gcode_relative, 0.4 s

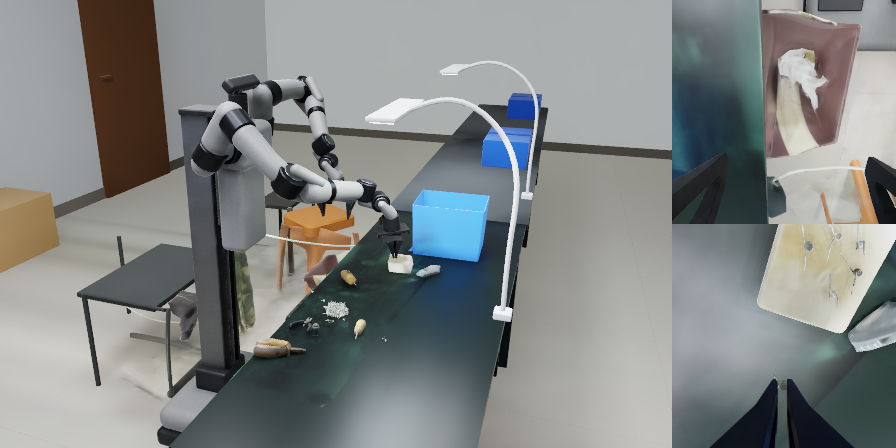R 487 70 83, 12 6 -99, 88 46 13, 6. L 238 202 146, -1 0 -100, -100 0 1, 89. Camera 909 -1657 833, -32 88 -34, 94 34 0

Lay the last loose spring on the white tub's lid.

T1 G91 G1 X-2.3 Y42.4 Z-1.2 A0.1 B-0.3 C3.8 S0.0
